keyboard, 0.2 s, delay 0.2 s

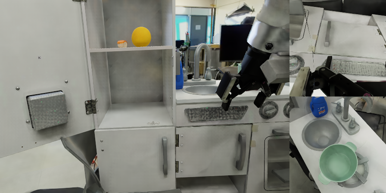R 239 160 467, -7 91 41, -99 0 -16, 88. Camera 422, -1 25 97, 100 5 0

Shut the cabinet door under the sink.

-
